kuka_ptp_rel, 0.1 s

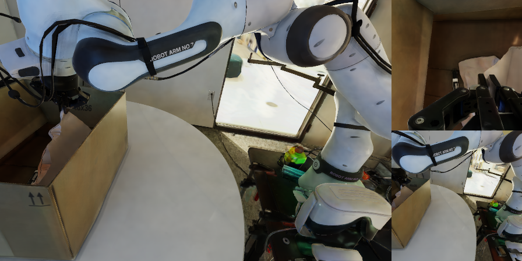R joints 7 52 9 -57 -36 122 -73, 848 97 275, 37 -33 -87, -92 -24 -30, 9. Camera 458 538 551, 3 -85 -52, -98 -12 14

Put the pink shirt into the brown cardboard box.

PTP_REL {A1 0.02, A2 0.89, A3 -0.01, A4 0.48, A5 -0.01, A6 0.12, A7 0.00}
GRIP(0.1)
